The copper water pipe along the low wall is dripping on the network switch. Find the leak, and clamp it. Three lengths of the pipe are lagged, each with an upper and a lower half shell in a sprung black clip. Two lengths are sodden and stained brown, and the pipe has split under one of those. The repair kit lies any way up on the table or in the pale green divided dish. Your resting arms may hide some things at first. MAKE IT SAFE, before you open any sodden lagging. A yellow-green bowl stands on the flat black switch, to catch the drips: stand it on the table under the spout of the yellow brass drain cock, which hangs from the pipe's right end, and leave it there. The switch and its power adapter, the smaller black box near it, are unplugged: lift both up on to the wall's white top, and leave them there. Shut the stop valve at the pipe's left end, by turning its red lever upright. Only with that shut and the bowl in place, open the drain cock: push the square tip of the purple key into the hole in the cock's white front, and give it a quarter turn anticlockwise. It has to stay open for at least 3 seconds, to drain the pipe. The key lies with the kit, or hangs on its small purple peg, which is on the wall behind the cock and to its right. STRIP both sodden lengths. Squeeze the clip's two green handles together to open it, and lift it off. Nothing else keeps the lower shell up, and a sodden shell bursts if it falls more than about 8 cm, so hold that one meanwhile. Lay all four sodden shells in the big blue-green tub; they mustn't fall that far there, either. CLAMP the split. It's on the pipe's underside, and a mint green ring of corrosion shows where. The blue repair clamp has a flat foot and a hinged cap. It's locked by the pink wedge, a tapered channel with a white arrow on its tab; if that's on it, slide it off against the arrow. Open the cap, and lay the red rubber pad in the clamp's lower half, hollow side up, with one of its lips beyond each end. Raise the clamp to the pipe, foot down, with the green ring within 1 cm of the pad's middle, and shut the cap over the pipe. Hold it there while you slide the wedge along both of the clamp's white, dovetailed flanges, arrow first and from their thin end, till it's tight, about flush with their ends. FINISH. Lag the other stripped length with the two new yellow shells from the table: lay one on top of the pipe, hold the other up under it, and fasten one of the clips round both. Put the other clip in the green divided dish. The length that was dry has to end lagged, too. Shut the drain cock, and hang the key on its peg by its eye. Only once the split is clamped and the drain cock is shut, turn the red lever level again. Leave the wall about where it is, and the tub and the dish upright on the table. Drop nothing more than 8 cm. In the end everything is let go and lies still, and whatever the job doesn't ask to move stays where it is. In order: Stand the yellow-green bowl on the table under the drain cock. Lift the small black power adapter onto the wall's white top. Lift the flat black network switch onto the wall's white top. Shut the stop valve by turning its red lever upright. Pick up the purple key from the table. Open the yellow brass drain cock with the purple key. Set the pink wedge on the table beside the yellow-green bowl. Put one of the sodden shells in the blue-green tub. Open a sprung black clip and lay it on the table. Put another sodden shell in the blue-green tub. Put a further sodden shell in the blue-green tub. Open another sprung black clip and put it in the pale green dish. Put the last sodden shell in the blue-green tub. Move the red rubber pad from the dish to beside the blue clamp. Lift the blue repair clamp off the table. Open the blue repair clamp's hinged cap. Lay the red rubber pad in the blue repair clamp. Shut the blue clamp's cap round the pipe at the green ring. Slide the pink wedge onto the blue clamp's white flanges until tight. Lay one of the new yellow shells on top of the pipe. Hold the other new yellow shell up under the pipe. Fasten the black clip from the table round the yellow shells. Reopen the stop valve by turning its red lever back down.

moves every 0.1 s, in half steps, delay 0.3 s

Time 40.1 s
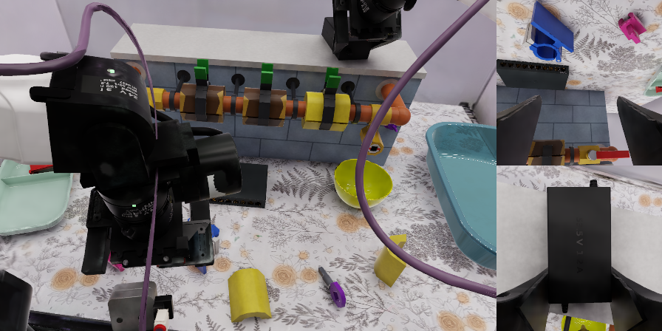C544 R551566405490563577599497515059 L474596322494597525401498487086

R503504490
R503504492
R503504494
R501504494
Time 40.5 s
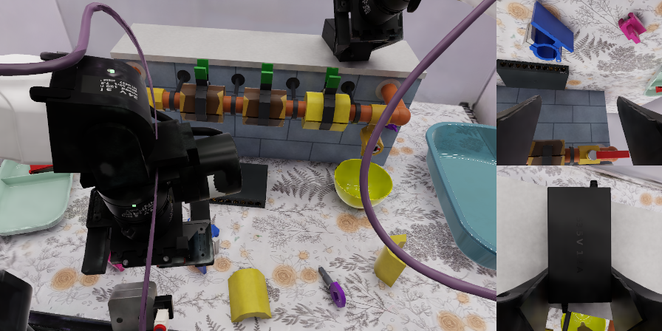C544 R551566404489563577599497516059 L474596322494597525401498487086

R502504496
hold
hold
hold
